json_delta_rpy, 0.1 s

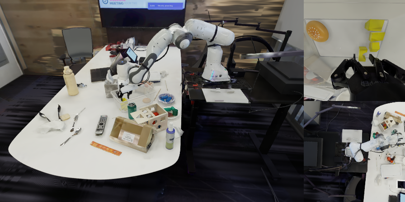R 709 147 42, 5 -13 -99, 81 58 -4, 56. Camera 416 1377 838, 5 -83 -55, -100 -5 0

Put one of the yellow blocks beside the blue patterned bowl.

{"arm": {"position": {"x": -2.7, "y": -2.4, "z": -3.2}}}
